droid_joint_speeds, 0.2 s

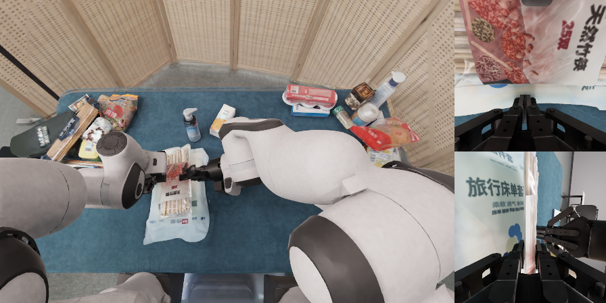R joints 12 23 17 -135 93 128 71, 374 149 94, -15 88 -45, -7 45 89, 13. L joints 13 1 -10 -163 1 164 38, 364 271 54, 0 0 -100, -99 -16 0, 1. Camera 162 -15 888, 37 4 -93, 8 -100 -1

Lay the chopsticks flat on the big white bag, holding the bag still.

[0.02, 0.07, 0.01, 0.03, 0.03, 0.02, -0.04, 1.00, 0.00, -0.01, 0.00, 0.00, -0.01, -0.01, 0.01, 1.00]
